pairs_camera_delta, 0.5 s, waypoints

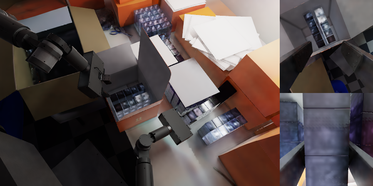R 260 127 914, 79 -25 55, -52 -76 40, 43. L -141 -18 771, 33 43 84, 1 89 -46, 57. Camera 958, 0 -46 -89

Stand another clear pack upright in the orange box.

R: position x=+3 y=-46 z=-119 rotation rx=+0.0 ry=-0.4 rz=-0.2 grip=-43 | L: position x=-24 y=+90 z=-88 rotation rx=-0.4 ry=+15.7 rz=+29.0 grip=+10
